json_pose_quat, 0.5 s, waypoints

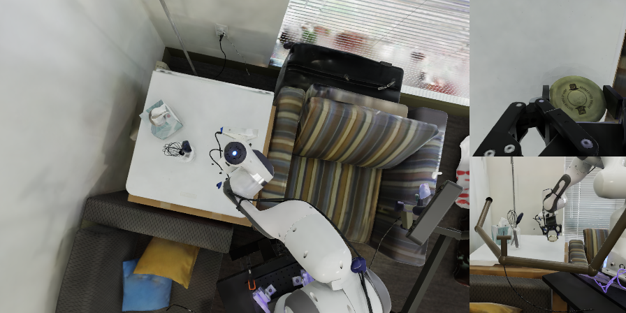R 671 -61 63, 4 -15 -99, -45 -88 11, 65. Camera 618 5 1056, 5 -2 -100, -36 -93 0
{"arm": {"position": [0.671, -0.061, 0.063], "rotation": [0.067, 0.970, -0.231, 0.035], "gripper": 0.065}}

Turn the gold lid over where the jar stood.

{"arm": {"position": [0.630, -0.042, 0.064], "rotation": [-0.017, 0.929, -0.288, -0.230], "gripper": 0.025}}
